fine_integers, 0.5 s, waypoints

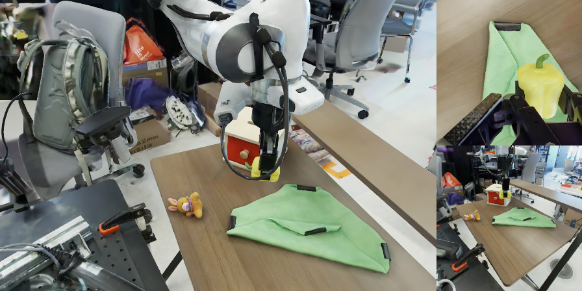R 598 42 144, -3 -2 -100, 58 82 -3, 40. Camera 265 -365 579, 39 71 -59, 88 -48 0
59812,4182,14440,-9463,-29774,462,4021

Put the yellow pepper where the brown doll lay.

50977,-10596,7745,-9181,-30056,1,0
